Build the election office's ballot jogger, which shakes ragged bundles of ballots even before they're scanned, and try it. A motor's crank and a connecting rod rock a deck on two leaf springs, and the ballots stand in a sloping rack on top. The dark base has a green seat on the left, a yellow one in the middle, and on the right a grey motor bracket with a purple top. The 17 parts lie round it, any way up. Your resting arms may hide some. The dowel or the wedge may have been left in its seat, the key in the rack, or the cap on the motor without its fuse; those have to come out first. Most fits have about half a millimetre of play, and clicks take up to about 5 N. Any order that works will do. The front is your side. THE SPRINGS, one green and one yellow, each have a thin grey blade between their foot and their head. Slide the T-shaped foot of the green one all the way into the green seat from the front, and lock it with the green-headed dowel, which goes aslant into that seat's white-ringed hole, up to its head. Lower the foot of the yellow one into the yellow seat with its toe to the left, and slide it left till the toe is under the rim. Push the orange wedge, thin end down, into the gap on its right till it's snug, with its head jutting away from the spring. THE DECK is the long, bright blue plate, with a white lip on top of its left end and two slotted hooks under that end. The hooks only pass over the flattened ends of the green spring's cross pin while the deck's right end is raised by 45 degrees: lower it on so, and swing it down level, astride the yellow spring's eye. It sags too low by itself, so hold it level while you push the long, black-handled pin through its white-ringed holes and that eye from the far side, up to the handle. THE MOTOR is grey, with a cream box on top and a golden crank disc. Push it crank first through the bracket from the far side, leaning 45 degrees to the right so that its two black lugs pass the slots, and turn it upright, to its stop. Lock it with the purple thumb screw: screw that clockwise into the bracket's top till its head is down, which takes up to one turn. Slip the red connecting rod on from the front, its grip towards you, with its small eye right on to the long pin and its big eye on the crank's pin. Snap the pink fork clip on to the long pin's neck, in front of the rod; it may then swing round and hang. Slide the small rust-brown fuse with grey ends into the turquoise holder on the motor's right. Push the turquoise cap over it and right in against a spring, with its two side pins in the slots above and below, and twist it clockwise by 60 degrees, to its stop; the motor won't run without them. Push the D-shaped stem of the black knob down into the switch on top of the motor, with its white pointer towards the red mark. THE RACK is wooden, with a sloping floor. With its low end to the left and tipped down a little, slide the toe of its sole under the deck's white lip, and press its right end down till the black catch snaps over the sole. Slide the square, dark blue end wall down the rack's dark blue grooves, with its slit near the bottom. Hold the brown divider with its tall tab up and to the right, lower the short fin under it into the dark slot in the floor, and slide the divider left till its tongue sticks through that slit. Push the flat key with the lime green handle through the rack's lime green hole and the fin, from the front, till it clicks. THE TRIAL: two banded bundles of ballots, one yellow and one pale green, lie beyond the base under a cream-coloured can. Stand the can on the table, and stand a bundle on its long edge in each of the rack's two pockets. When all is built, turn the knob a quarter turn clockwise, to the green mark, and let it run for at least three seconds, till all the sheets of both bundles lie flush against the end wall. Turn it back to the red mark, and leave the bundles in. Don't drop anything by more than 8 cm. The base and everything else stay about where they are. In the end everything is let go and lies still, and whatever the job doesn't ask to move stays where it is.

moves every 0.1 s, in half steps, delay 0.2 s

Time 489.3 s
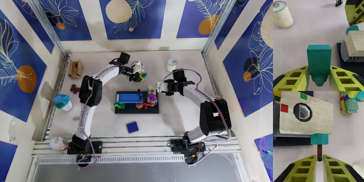C560 R535715379452576543500451587006 L509711399583556498499499400025

R489502499
R489502499
R491502500
R491502500
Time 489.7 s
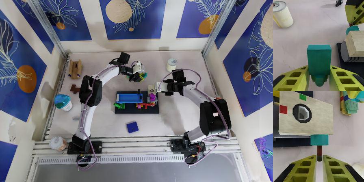C560 R534715379452577543500451587006 L509711399583556498499499400025

R492502498
R492502498
R494502499
R496502500
hold
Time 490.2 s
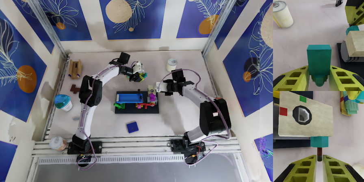C560 R533715379452576543500451587006 L509711399583556498499499400025

hold
hold
hold
hold
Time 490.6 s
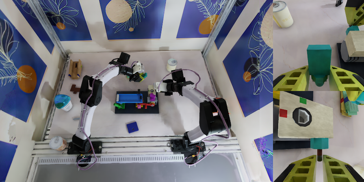C560 R533716379451576543500451587006 L509711399583556498499499400025

R500500500
R498500499
R496500500
R494500499
R492500498
R494502499
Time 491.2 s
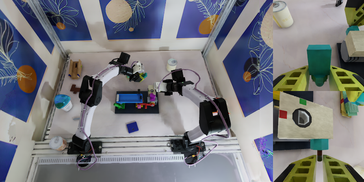C560 R532716379451576543500451587006 L509711399583556498499499400025

R496502498
hold
hold
hold
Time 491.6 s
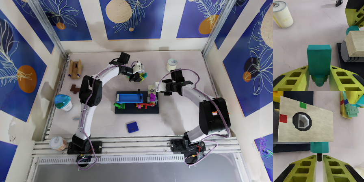C560 R532716379451576542500451587006 L509711399583556498499499400025

R503502499501500498514
R504502500498502499512
R506500496498500499510
R508500493496500498500
R516492485
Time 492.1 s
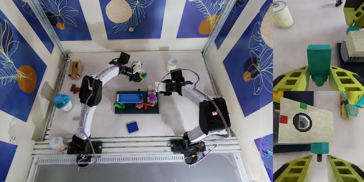C560 R531716379450576542500452588018 L509711399583556498499499400025

R523484475494500499500
R532466471
R535448468
R534440476504498500500
